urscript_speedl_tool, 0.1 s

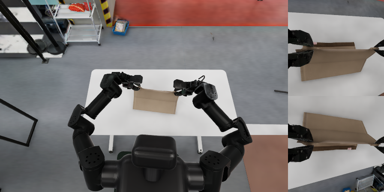R 211 1049 557, -39 87 31, 13 -28 95, 9. L -50 1047 596, 46 87 20, -14 29 -95, 9. Camera 1228, -1 89 45, 100 1 0

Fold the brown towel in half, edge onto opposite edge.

speedl(in_tool([-0.054, 0.066, 0.112, -0.12, -0.01, -0.07]), a=5) # right
rq_move(255) # right
speedl(in_tool([-0.052, -0.068, 0.109, 0.13, 0.00, 0.06]), a=5) # left
rq_move(255) # left
